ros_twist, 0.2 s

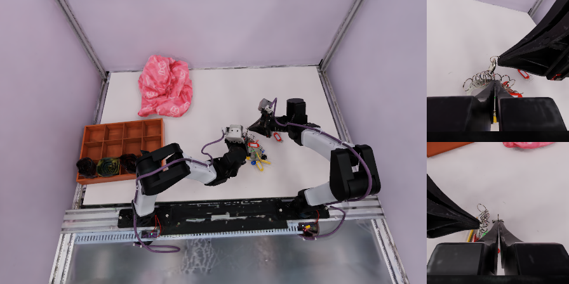R 315 -128 122, 33 88 -34, 94 -35 0, 3. L 278 -101 107, 92 -37 -14, -30 -88 36, 2. Camera -177 47 947, 47 -2 -89, -5 -100 0

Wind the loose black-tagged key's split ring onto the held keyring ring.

right_twist: {linear: {x: 0.001, y: 0.001, z: 0.002}, angular: {x: 0.00, y: 0.00, z: 0.00}}
right_gripper: {position: 0.000}
left_twist: {linear: {x: 0.000, y: 0.000, z: 0.000}, angular: {x: 0.00, y: 0.00, z: 0.00}}
left_gripper: {position: 0.000}
